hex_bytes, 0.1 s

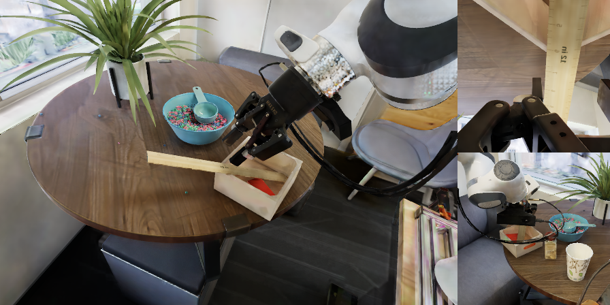R 37 289 333, -62 77 -16, 25 -1 -97, 50. Camera 399, 7 66 75, 99 -10 0

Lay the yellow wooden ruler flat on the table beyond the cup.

7FF7FD83B8008008006F8
